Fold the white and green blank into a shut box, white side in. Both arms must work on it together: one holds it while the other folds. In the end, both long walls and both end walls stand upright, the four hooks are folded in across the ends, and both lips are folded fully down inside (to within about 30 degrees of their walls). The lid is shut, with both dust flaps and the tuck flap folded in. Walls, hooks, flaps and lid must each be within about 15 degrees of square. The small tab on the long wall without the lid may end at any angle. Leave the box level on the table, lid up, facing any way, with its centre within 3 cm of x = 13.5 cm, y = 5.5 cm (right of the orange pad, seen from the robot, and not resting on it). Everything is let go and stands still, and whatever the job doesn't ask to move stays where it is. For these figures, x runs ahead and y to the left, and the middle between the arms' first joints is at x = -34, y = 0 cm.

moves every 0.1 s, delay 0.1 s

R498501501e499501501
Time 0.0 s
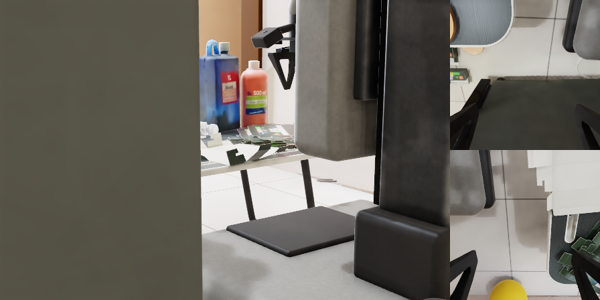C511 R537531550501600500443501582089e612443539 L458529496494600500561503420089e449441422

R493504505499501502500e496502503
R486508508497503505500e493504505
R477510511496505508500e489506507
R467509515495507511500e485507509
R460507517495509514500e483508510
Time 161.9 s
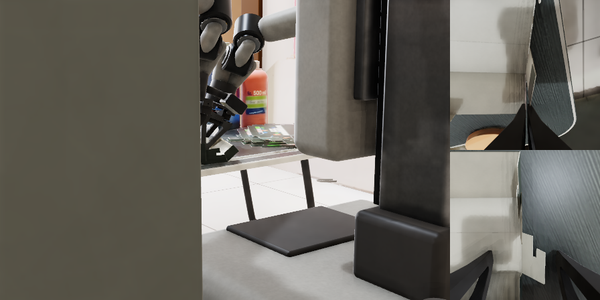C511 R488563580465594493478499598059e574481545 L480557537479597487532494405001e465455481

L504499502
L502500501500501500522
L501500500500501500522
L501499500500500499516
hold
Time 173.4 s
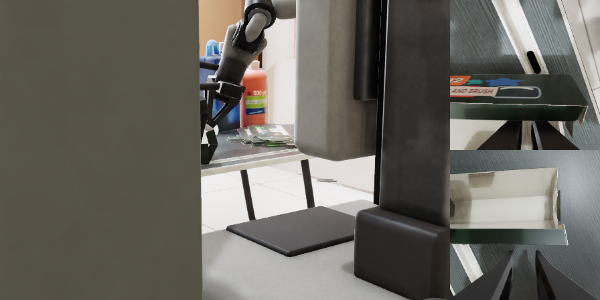C511 R492550572464593487479506598021e583475547 L486556547518598506522502403008e457460470

R493478501505499490500 L480471475500499499500
R489483498504499489500 L482483466499499497500
R485488497505499490500 L483483465499500497500
R483491499506500490500 L483480470500500497500
R483496495505500489500 L483479471500499497500
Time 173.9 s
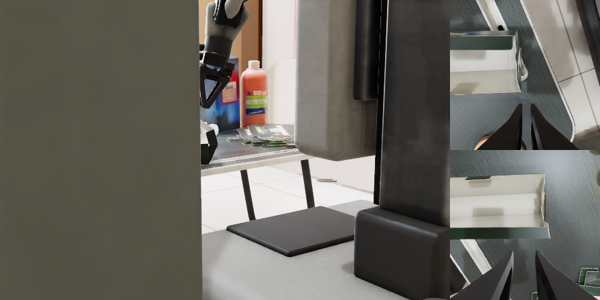C511 R489541573481598497479499598021e574467549 L480544533522597506521501402008e451447457

R488496495504486494540 L482482469499496501523
R493495496504471498540 L481484468498494506523
R502496502504467499540 L481483470498493508513
R504496505503480499535 L486486482499495505500
R504497504503480499523 L486487481500495505500
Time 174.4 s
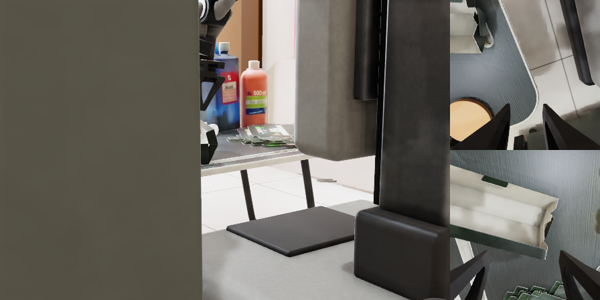C511 R484541571487599500446494584073e568459548 L473537518517598504527499404030e451437444

R503498501504471499509 L485486474499494506500
R504499501504467498500 L482484468498493507500
R504498505503479499500 L485486482499494505500
R503498504503479499500 L487487481499495505500
R503499501504471499500 L486486474499494506500
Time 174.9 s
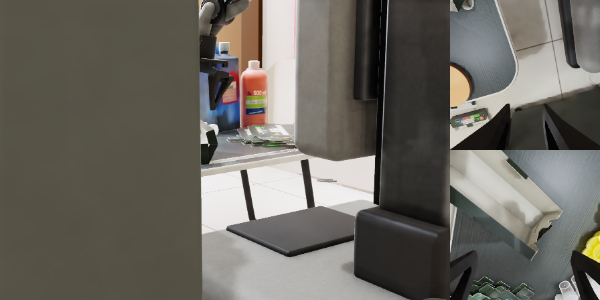C511 R484541572487599500415489551088e571455549 L467533506508600502536499407030e453430434

R504499501505468498500 L482484468498493508500
R504499502503479498500 L484487481500495506500
R503499502504471498500 L492491495501498503500
R501499501506455499500 L497495501
R497499490504470496500 L499497501
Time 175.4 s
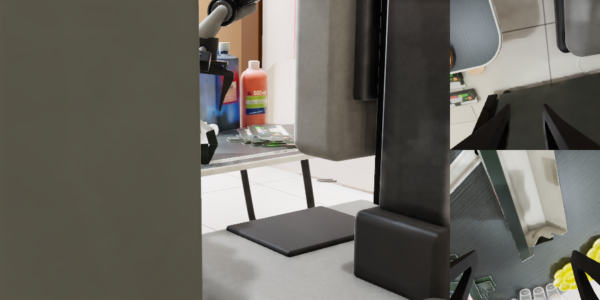C511 R487542572489599500401489495088e570454548 L462529496501600500542500409030e455425427

R492499480501492493500e484494497 L499497501
R490499474499499492500e485495497 L499497501
R492500480499500494500 L499497501
R496499487500501495500 L499498501
R498499491500501496500
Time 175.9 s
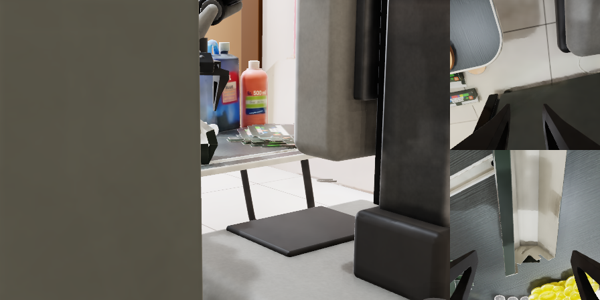C511 R484542564499600500402499478088e564453547 L462529497501600500542500409030e456425427

R498502492
R498503493
R500504494
R500503495
R499503495
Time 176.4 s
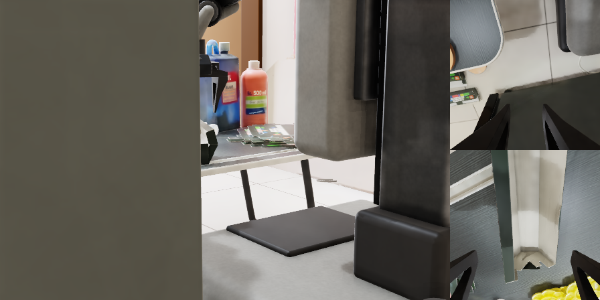C511 R484543562501600501402501478088e563453547 L462528497500600501542500409030e456425427

R499504494
R499504494
R499503495
R498501497
R499500498
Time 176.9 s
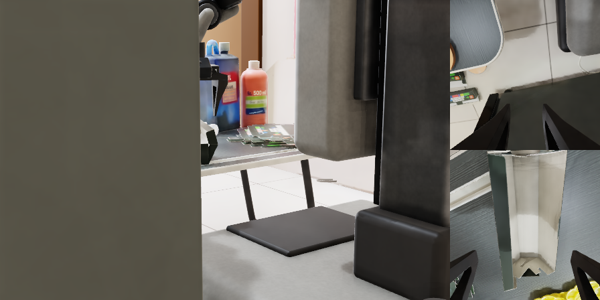C511 R484544560502600500402502478088e563454547 L462528497500600501542500409030e456425427

hold
hold
hold
hold
R498507497501498500500
R497514495501495500500
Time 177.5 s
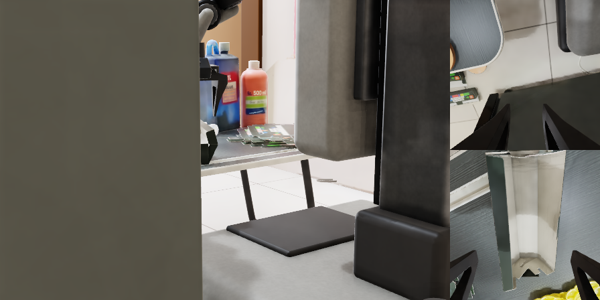C511 R484545560501600501402501478088e562455547 L462528497500600501542500409030e456425427

R497523494500496500500
R501527497
R502528498
R501527498
R500520498
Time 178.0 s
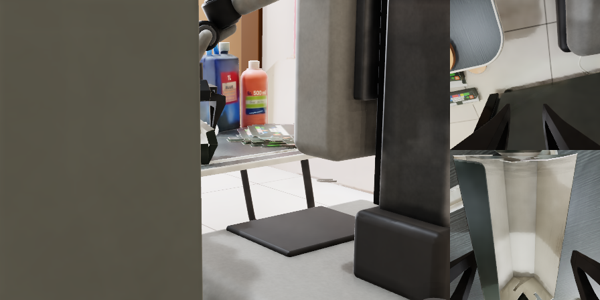C511 R483556559501600502403501476088e559460546 L462528497500600501542500409030e456425427

R500513498
R500506498
R500502499
R500500500499499500487
R500500500500499500487
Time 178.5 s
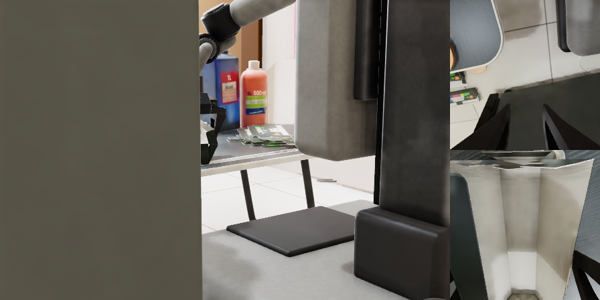C511 R483560558501600501403502475086e558463545 L462528497500600501542500409030e456425427

R501500500500499500478
R501499501500500500486
R501499502500500500478
R501498500500500500486
R501498500500500500480
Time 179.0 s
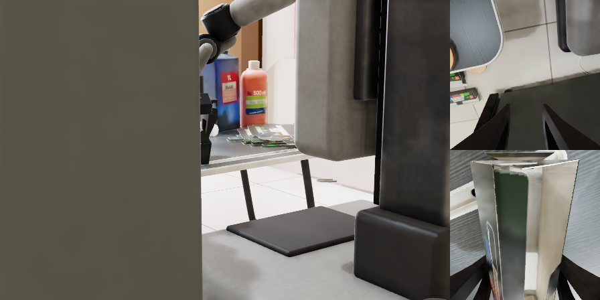C511 R483561558501600501403502475049e558463545 L462528497500600501542500409030e456425427

R501499501500500500488
R501499501500500500493
hold
hold
hold
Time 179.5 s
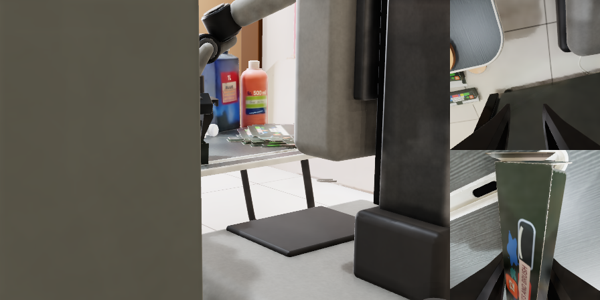C511 R483561558501600501403501474032e558463545 L462528497500600501542500409030e456425427

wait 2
R498497499
R497494499
R496492499
R496492499
R488496496
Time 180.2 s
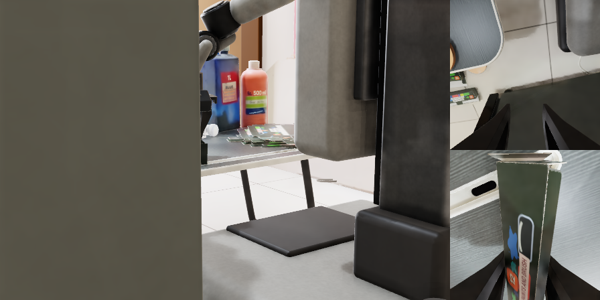C511 R483559558501600501404501474032e557463545 L462528497500600501542500409030e456425427

R478498493
R470498489
R471500487
R474502489
R474502490
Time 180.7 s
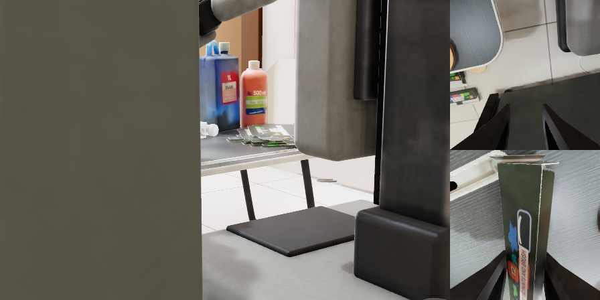C511 R471557554500600501403501474032e550464542 L462528497500600501542500409030e456425427

R482505491
R490509492
R498510496
R500508499
R500504499
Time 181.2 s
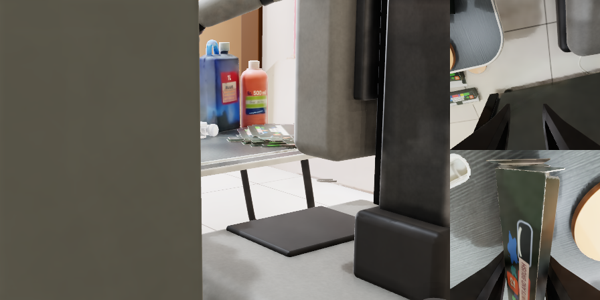C511 R465560552501600501403502475032e543467538 L462528497500600501542500409030e456425427

R498501498
R498500498499499500515
R499500498499499500515
R500501499500500500509
hold
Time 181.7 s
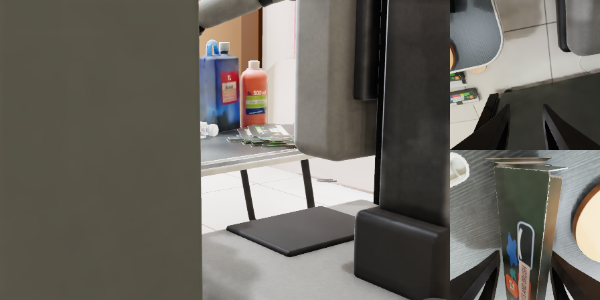C511 R465560552501600501403501474046e543467538 L462528497500600501542500409030e456425427

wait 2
R501479498
R501457496
R504450492
R507455492
R510478492501500501500
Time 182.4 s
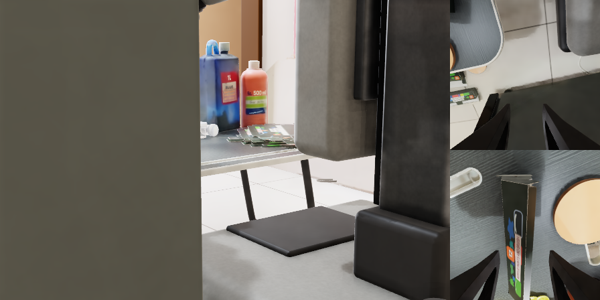C511 R464545547499600501403500474047e548461542 L462528497500600501542500409030e456425427

R508495496501501503500
R506502499502502505500
R505501499502501504500
R502499498
R500498502
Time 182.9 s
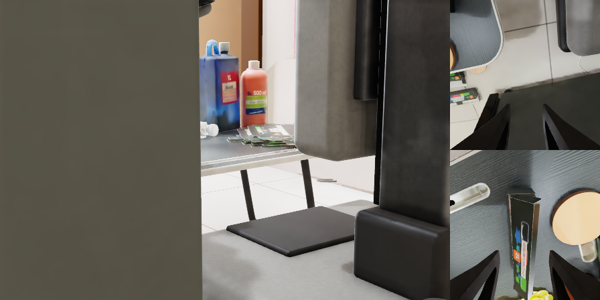C511 R467543544494600501404495474047e554457544 L462528497500600501542500409030e456425427

R500499503
R501500503
R501499503
R500499502
hold
hold
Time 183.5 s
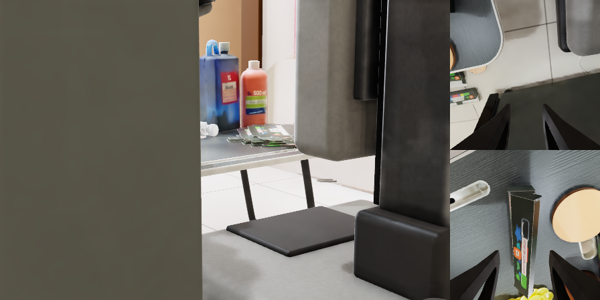C511 R467542544494600502403495474047e554457544 L462528497500600501542500409030e456425427

hold
R492502512496499503460
R483503524492498507460
R478503530491499508474
R489505512492516503494 L499508513504502500471
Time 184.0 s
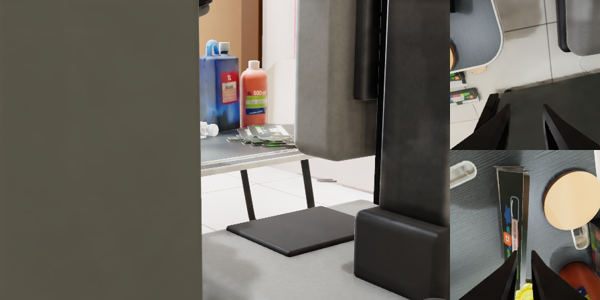C511 R463542552488599497404487474007e552458544 L462528497500600501542500409030e455425427

R495504494492532499506 L499515526509505499471
R499501488492531497500 L500518527509506498484
R503502497493533497500 L502519527509507498500
R505503501493539496500 L501521531510507499500
R504504496493533496500 L502519528509506499500
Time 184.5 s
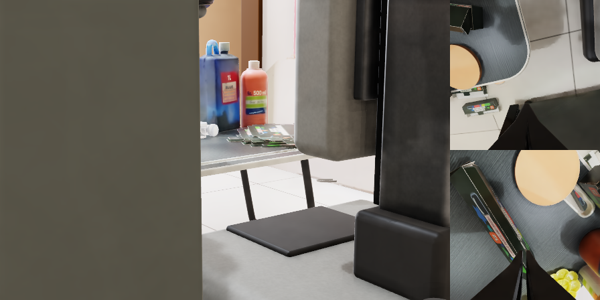C511 R460542555485599495405487529003e552462544 L460535508502599515536513408000e453431431

R500502493492532497500 L504519528509506498500
R497500493492536498500 L502520531510507498500
R496499494493533499500 L502519528509506498500
R496500492493534499500 L511518518505504499500
R497501492492535498500 L515515513
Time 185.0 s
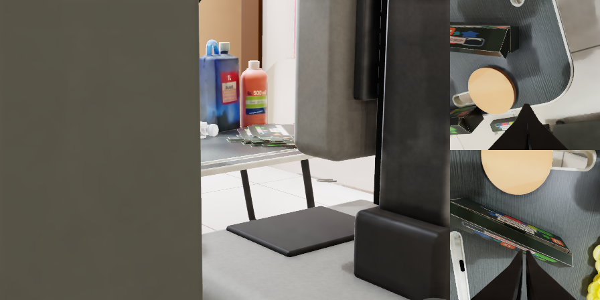C511 R462543555486599494441497581003e549466542 L460543521505595530528528408000e450440438

R497501492492531498500 L516513511501501500500
R497502493495517499500 L510508507
R497506494497505500500 L506507506
R496507495 L505507506502500500500
R496506497 L508507507
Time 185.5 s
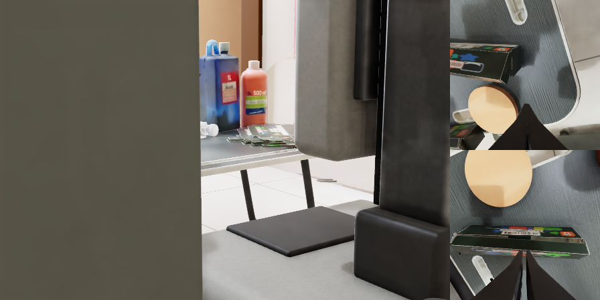C511 R461543554486599493472503596003e544471539 L465547525506595532527529408000e449444443

R495504497e496497498 L507506505
R494502497 L505504506
R496502498 L505504506
R494501497 L505505505
R495502497 L505505505501500501500
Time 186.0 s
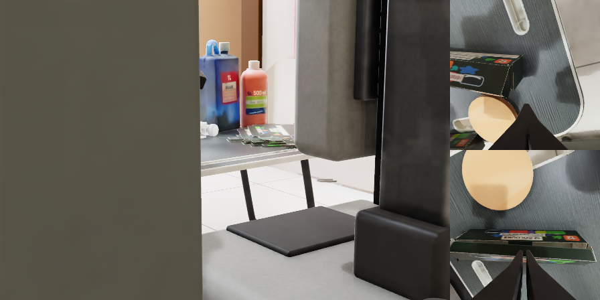C511 R460546553486599492473504596003e543471538 L467550526506594532527530408000e449447444

R496502497 L504504505
R496501498 L504503503
R497501499 L502502502
R497500498 L501502501
R497500498 L501501501
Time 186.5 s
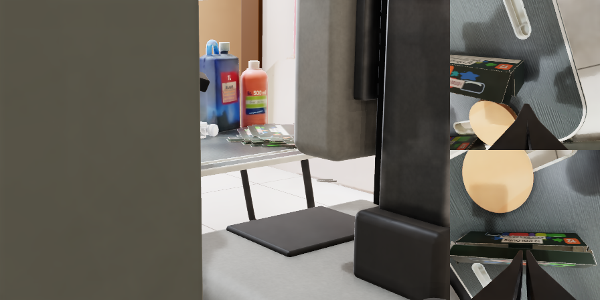C511 R460546553486599492473504596003e542471538 L468550527505594533527531409000e449448446

R497500498 L502501501
R498500498
hold
hold
hold
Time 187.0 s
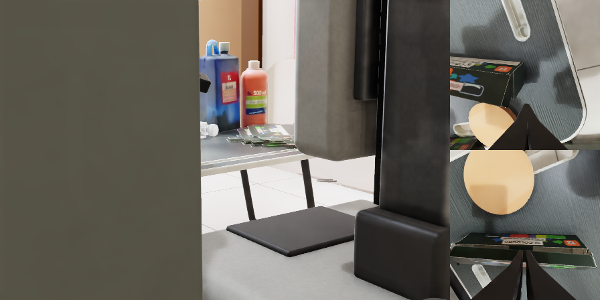C511 R459546553485599491472504596003e542471538 L469551527505594533526531409000e449448446

L499504507
L498507513
L500506512
L502504508
R500505500 L502502502
R501511499 L502501500
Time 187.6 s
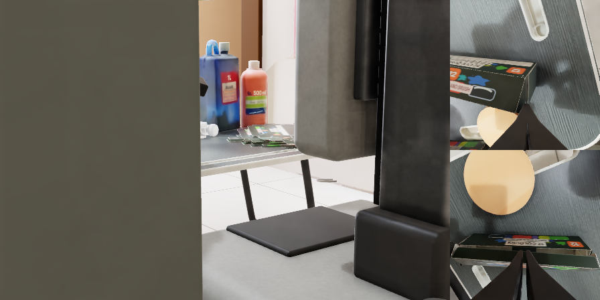C511 R459546552485598491472504596003e542471538 L467553532504594535527532409000e449451449

R502512499 L502503498
R503509502 L502505498
R501504502 L502506498
R501501502 L503505498
R504500502 L502503499
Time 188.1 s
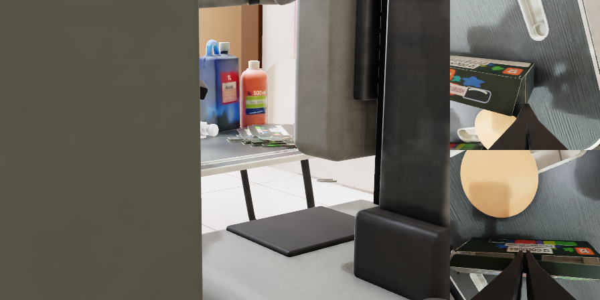C511 R459550552485598490472505596003e542473537 L467554532504594534527532409000e449452450

R506500503 L502501499
R509500504 L502501499
R511500505 L502500499
R511499504 L502500499
R511500503
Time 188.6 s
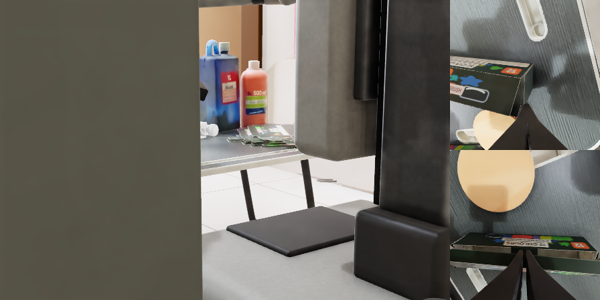C511 R461549553484598491471504596003e545473538 L467555532504594534527532409000e449452450

R508501502
R506501502
R504496501
R503492500
R507494501
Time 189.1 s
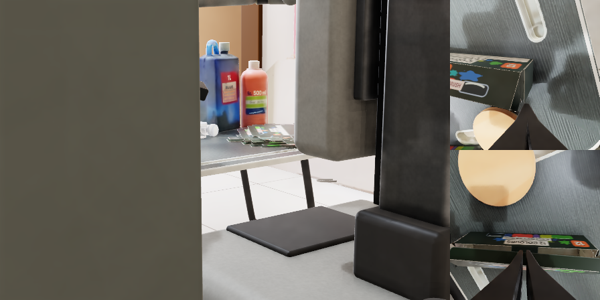C511 R462548553484598491471504596003e546473539 L467555532505594534527531409000e449452450

R510495503
R512502504
R509506503
R505505500
R502504500
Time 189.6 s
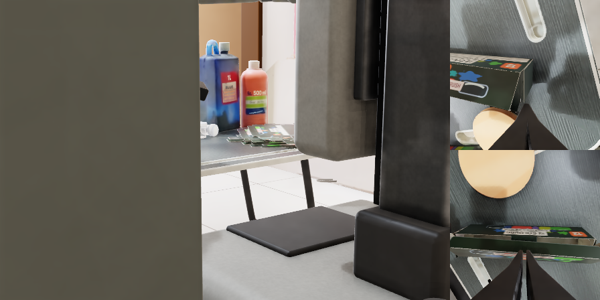C511 R465547554484598491472504596003e548473541 L467555532505594534527531409000e449452450

R500504500
R499505500
R498504498
R498504498
R498504500
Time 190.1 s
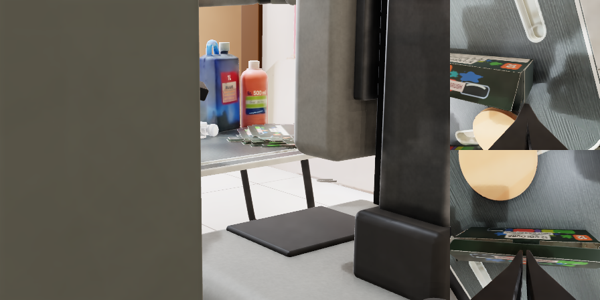C511 R464549553485598490472505596003e547473540 L467555532505594534527531409000e449452450

R499503501
R500502501
hold
R501501501
R501501502
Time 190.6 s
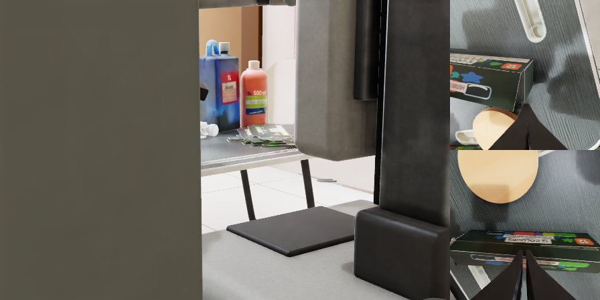C511 R464550553485598491472505596003e547474539 L467555532505594534527531409000e449452450

R501500502
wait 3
L501498500
L501496501
L501496501
L502497502
L504498502
L505499502
L506499503
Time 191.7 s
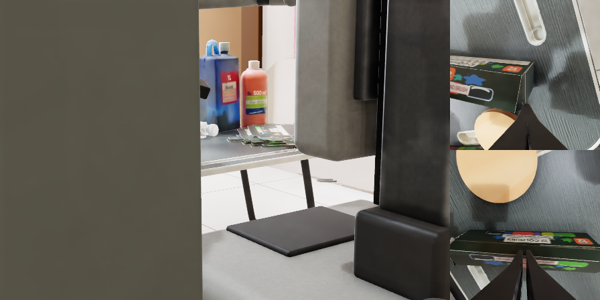C511 R464550553485598491472505596003e547474539 L468554532505594533526531409000e449452450

L506500503
L504502503
L502503502
L502503501
L500503500
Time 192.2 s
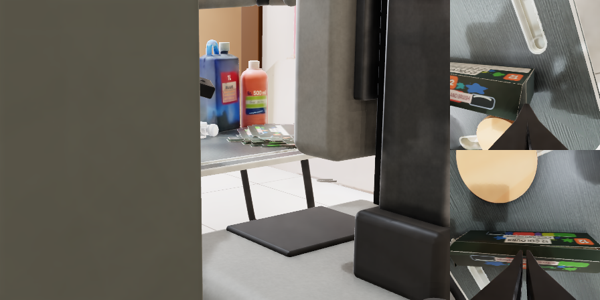C511 R464550553485598491472505596003e547474539 L471554533505594533526531409000e450453451

L500503500
L500504500
L500503501
L501504501
L501504500
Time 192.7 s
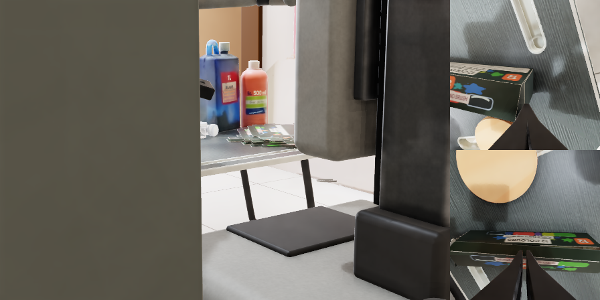C511 R464550553485598491472505596003e546474539 L470554533505594533526531409000e450453451

L500500500
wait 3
R497501499
R494501498
R495502498
R497503498
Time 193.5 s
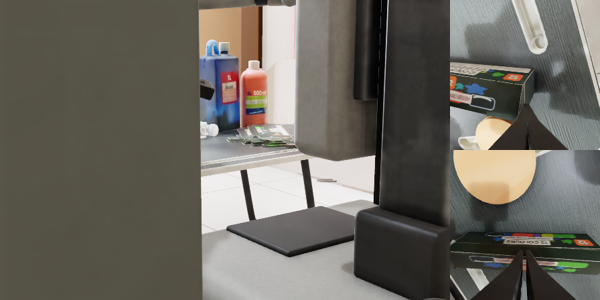C511 R463550553485599491472504596003e546474539 L470554534505594533526531409000e450453451

R500503499
R504503500
R505501500
R506501501
R504500501
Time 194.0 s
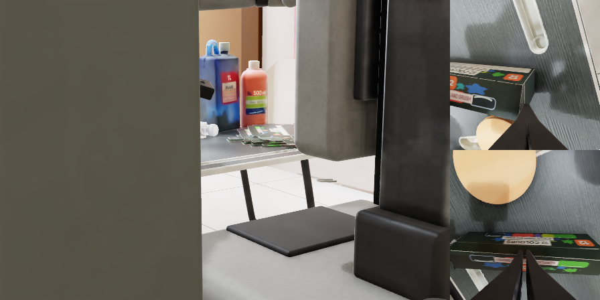C511 R463551554485599491472504596003e546474539 L470554534505594534526531409000e450453451

R504500501
R505500500
R505500500
R503501499
R502501499
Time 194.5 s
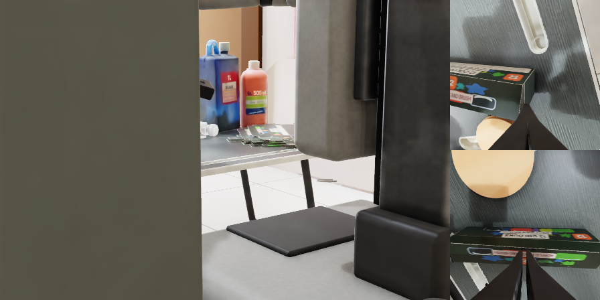C511 R465550555485598492472504596003e548474540 L470554534505594534526531409000e450453451

R501501499
R501501498
R502501498
R501501499
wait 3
R493498498 L500501500
R487497496
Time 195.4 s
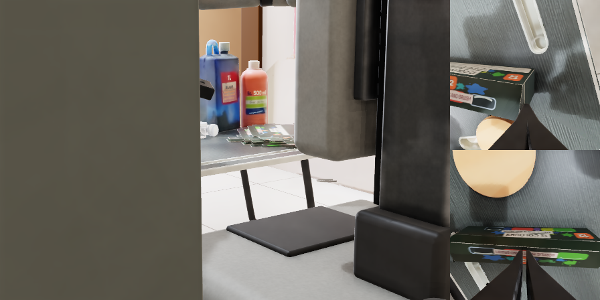C511 R465550554485598491472504596003e548474540 L470554534505594534526531409000e450453451

R484499495
R485501495
R491505499
R495507500
R501505501
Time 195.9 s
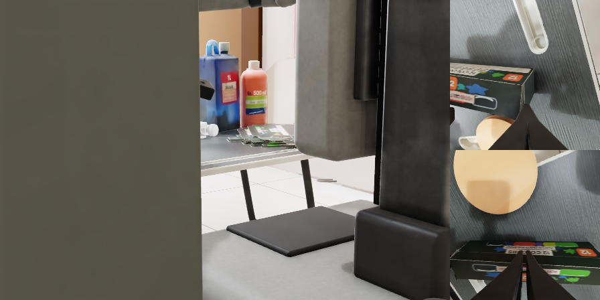C511 R461552552486599491472504596003e543474537 L470554534505594534526531409000e450453451

R505502502
R504501502
R505500504
R505499504
R505499503
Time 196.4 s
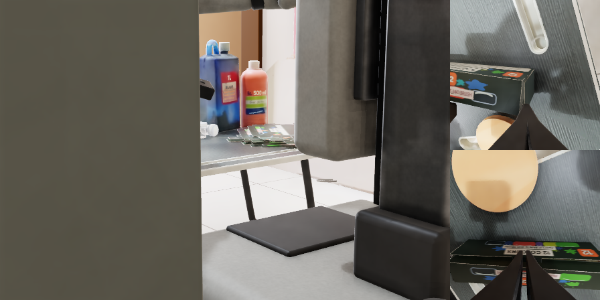C511 R462553553485598491472504596003e544475538 L470554534505594534526531409000e450453451

R505498503
R506498503
R506499503
R504500503
R503500502
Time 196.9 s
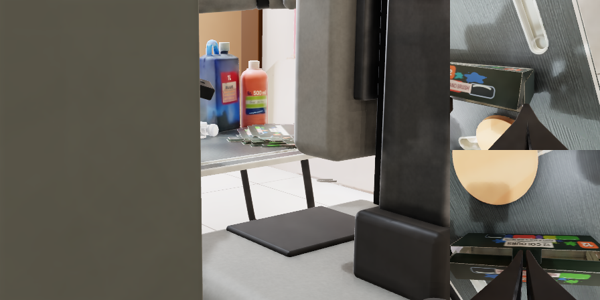C511 R464552553485598491472505596003e546475539 L470554534505594534526531409000e450453451

R502500501
R502500501
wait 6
R497496503
R495491506
R499491517
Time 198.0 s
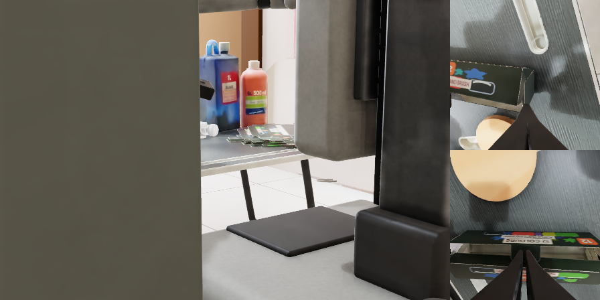C511 R464552554485599491472504596003e547475539 L470554534505594534526531409000e450453451

R503493524
R503501517
R502506510
R498507501
R496506498
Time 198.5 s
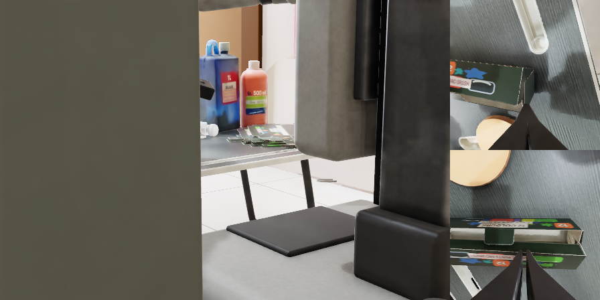C511 R466552561486599491473505596003e547472540 L470554534505594534526531409000e450453451

R496503499
R496501500
R498488501 L500496498
R500478500 L501491496
R502475499504500498500 L497482486498500500500
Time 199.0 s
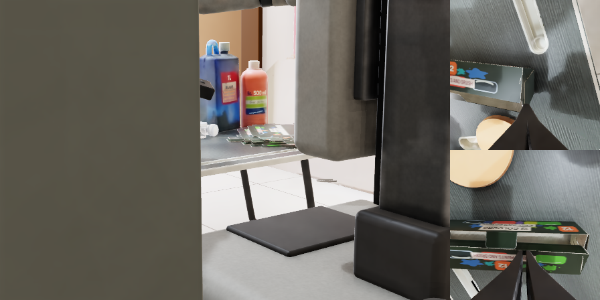C511 R466551560486599491472505596003e547472540 L471554533505594534526531409000e450452451

R504478499506500494500 L489473479497500500500
R502488497504499495500 L486478487
R496493497 L486479486498499501500
R497497498 L491476479496499499500
R498499498 L491479485497499499500
